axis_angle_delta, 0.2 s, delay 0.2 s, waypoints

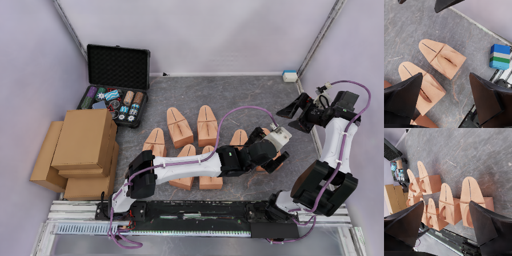R 322 -353 226, 66 43 -61, -14 -73 -67, 83. L 188 -262 217, 57 -69 -45, -77 -63 -2, 84. Camera -139 -8 952, 50 3 -87, 2 -100 -2

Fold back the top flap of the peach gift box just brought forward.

done
